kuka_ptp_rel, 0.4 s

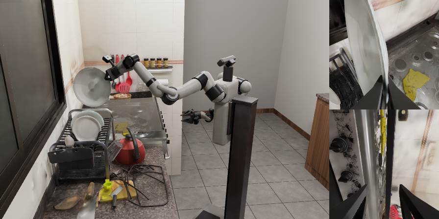R joints -6 69 -68 -138 -69 27 14, 370 -20 74, 76 63 -15, 10 11 99, 40. L joints -45 59 19 -88 67 78 -3, 583 486 439, 85 1 -53, 9 -99 12, 4. Torso joints 693. Base. Camera -732 1658 870, 56 -75 -34, -80 -60 0

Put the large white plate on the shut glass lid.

R: GRIP(39.5)
L: PTP_REL {A1 2.74, A2 3.45, A3 -4.53, A4 -8.46, A5 -1.20, A6 -5.49, A7 -3.37}
L: GRIP(0.0)
SET_base({forward -0.1, left -0.1, turn_left -0.07})
